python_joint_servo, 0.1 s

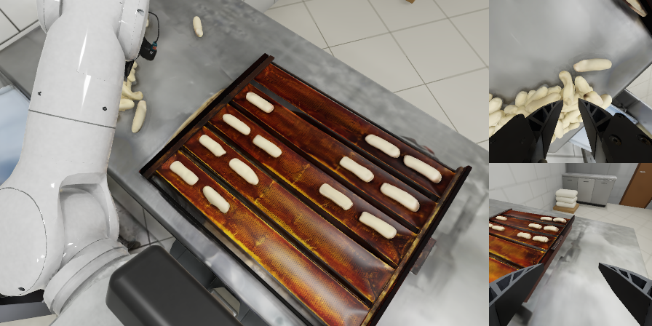R joints 11 56 -6 -129 55 32 47, 259 -418 243, 75 29 -59, 37 -93 1, 89. L joints 152 65 -50 -66 -90 -12 -55, 309 611 117, -27 19 -94, -84 -53 13, 35. Camera 113 -13 787, 29 25 -92, 65 -76 0
right.servo_j([0.189, 0.980, -0.111, -2.246, 0.957, 0.558, 0.824])
right.gripper.move(0.089)
left.servo_j([2.656, 1.141, -0.871, -1.156, -1.572, -0.205, -0.967])
left.gripper.move(0.035)

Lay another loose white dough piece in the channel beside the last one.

left.servo_j([2.697, 1.144, -0.883, -1.119, -1.560, -0.208, -0.989])
